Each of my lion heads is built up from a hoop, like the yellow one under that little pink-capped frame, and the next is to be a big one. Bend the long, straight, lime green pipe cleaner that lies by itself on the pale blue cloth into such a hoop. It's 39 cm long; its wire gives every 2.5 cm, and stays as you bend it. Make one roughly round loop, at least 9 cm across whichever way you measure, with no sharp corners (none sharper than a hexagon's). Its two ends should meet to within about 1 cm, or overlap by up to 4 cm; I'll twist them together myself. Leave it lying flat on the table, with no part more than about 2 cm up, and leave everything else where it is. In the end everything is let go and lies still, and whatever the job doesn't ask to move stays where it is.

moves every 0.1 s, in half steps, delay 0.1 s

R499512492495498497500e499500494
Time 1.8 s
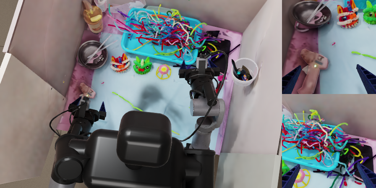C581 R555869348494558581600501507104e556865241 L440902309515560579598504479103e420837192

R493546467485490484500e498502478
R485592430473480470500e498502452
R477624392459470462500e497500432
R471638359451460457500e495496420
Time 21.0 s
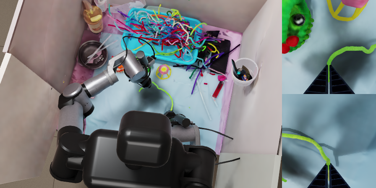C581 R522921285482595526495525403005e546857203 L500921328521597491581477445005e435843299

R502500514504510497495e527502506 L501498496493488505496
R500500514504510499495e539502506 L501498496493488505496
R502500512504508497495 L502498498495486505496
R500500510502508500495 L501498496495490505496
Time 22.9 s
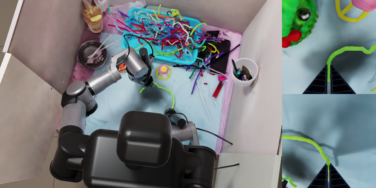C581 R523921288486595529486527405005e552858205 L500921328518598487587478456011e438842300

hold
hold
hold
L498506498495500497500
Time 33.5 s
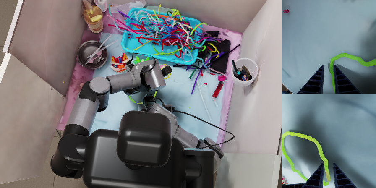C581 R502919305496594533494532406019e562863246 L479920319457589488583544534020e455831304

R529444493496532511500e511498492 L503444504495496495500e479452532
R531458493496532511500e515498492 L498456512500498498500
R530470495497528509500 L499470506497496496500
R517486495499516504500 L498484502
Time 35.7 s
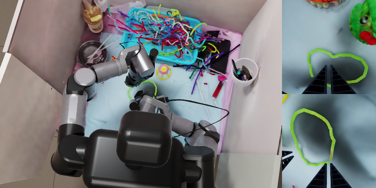C581 R494913305499597524531524408008e557858266 L492917329492599486583515554008e443825310

R487514508500464486500 L514512512502492488500
R491508506499478492500 L507508505501496494500
R490506504499480494500 L509506503501496494500
R492510501499476492500e497472543 L509506505501496494500
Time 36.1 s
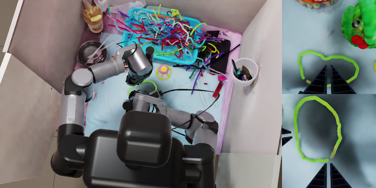C581 R492915306501597524551520416008e556853275 L494918331499599487582509557008e441826310

R492508501499478492500e497466547 L505506503501496496500
R499508508500474488500 L505506503501496496500
R495510505498470488500 L505506503
R494508503499478492500 L504504501499498496500
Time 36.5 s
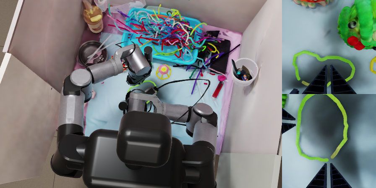C581 R490917306504597523567515427008e554849282 L495919332502599488580506559008e440827310

R498506502499480494500e495474531 L504502501
R498508500499476492500e494468535
R503504508501486494500
hold
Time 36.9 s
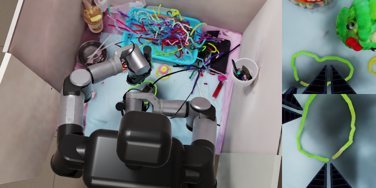C581 R490918306505597523576511436008e553845286 L495919332503599487580505559008e440827309

hold
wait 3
R504506501 L500512500
R506510501 L500520500
R506512499 L498520500
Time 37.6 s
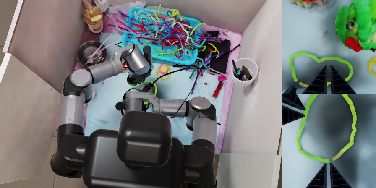C581 R490919306505597523577511437008e553844286 L496921332504599487580505559008e440827309

R502514498e500490510 L496514501
R502514498e498488512 L498510500
R502512502 L498510500
R502512500 L498506500
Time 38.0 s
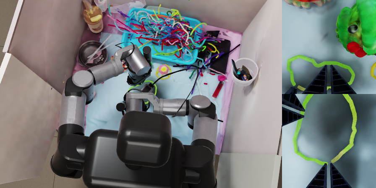C581 R491921306505597523577511437008e553843287 L496923332503599487580505560008e441829308

R500512500 L496502501
R499510496
R499506496
Re497494507
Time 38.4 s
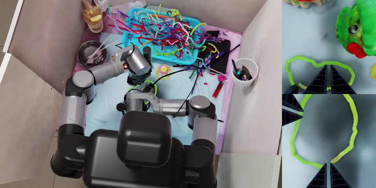C581 R491923306505597523577511437008e553843287 L496924332503599487580505560008e442829308

Re497492507
hold
hold
hold
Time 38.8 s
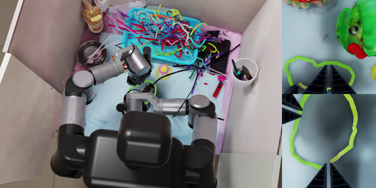C581 R491923306505597523577511437008e554843288 L496924332503599487580505559008e441829308

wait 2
R502484500501510504500 L498486498500506500500
R502468502501522508500 L495470497498514502500
R508472501502530512500 L488470488496520503500
R514484500500534512500 L478480477496524503500
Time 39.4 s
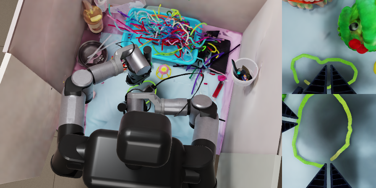C581 R492919306503597523566516427008e557843287 L494920330501599486585507552008e439827309

R524494500500534512512 L466492467496524503512
R523498502502532514512 L466500465496522503512
R516502499499520508507 L475502474496514503507
R510502498499516508500e521500493 L480502479496514501500
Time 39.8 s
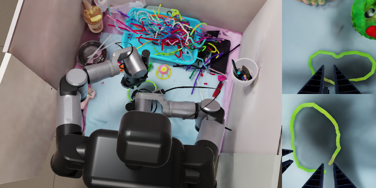C581 R496919307501597523549520415019e563845284 L488919325497599484591510540019e435826310

R511502502502520510500e523500492 L480502479496516501500
R514502502501520508500 L478504479496514503500
R508502499499514504500 L488502486498508502500
R506502499501512506500 L490502489498508500500
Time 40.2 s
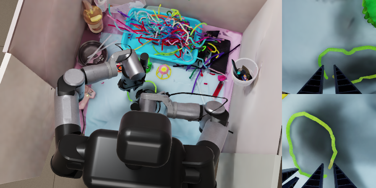C581 R499919307499597524536522409019e567845281 L484920321494598482594512531020e433826310

R506502499501514506500 L490502489498510500500
R506502497499514506500 L490504489498510502500
R502500502501514506500 L492504489498510502500
R504502501501512504500 L495502493498508500500
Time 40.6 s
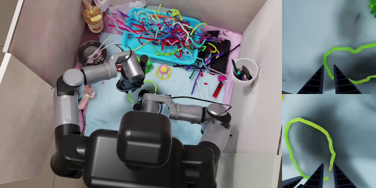C581 R500919307498597524526524407019e569846279 L482920320492598482596513525020e432826309

R502502500499514506500 L495502493498510500500
R502504500501518508500 L492504491496514503500
R502502500501512506500 L495502495498508502500
hold
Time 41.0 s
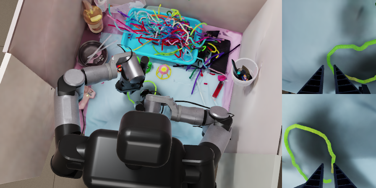C581 R501920307497597525515525404019e570848277 L481921318489597481597514517020e433827309

hold
hold
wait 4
R498508498506502499500 L502510500500502498500
R498514498510504498500 L502516500498504498500
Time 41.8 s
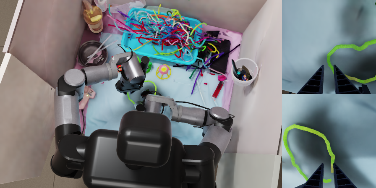C581 R501920308497596527513527405019e571848276 L481921319490598481598514517020e433827309

R495518493508504499500 L498520498
R497512496506504499500 L498516498
R500512498506502499500 L498514498500502500500
R500512500506502499500 L500514498
